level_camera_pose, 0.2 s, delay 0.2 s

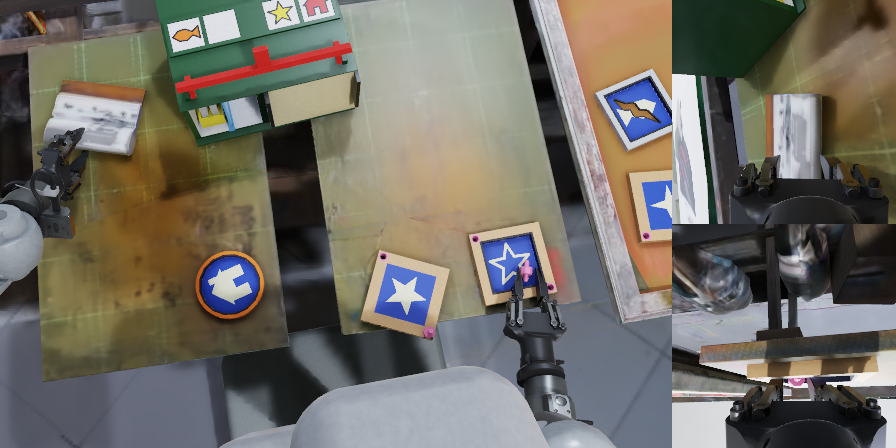R 314 1136 196, 6 38 92, -100 -1 7, 29. L -426 1109 412, 10 65 76, -8 76 -64, 47. Camera 1153, 0 97 24, 100 0 0
R579784299506538592400499507029 L394777353510565576492576436047

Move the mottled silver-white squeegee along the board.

R579785299506539592400499507030 L394779355510564576492577436048
